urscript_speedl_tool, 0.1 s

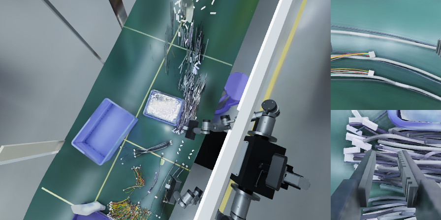R 151 1232 19, -40 91 11, 28 1 96, 20. L 20 1207 -421, -26 96 9, 37 1 93, 92. Camera 1331, 0 99 15, 100 0 0

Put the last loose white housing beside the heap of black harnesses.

speedl(in_tool([0.201, 0.194, 0.109, -0.36, 0.02, 0.79]), a=5) # right
rq_move(200) # right
speedl(in_tool([0.000, 0.000, 0.000, 0.00, 0.00, 0.00]), a=5) # left
rq_move(0) # left
